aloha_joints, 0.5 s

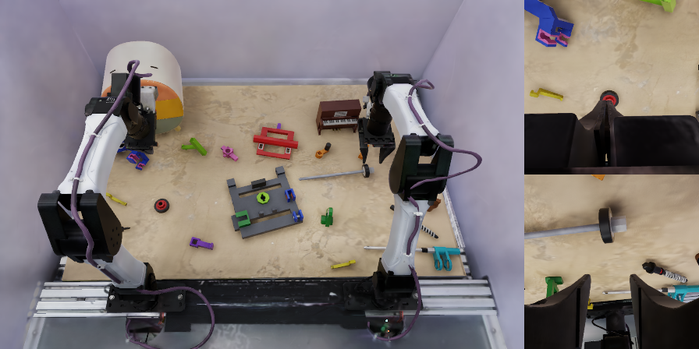R joints 0 124 111 -80 4 3, 374 -318 104, -7 -7 -99, -6 -100 8, 42. L joints 0 93 86 -58 0 0, 357 307 183, 41 1 -91, 0 -100 -1, 0. Camera -162 13 966, 49 -1 -87, -1 -100 0
[0.001, 1.624, 1.504, -1.018, -0.007, 0.002, 0.00, -0.004, 2.173, 1.946, -1.401, 0.074, 0.061, 0.46]

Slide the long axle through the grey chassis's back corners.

[0.001, 1.624, 1.504, -1.018, -0.007, 0.002, 0.00, -0.106, 2.118, 1.841, -1.335, 0.088, 0.839, 0.45]
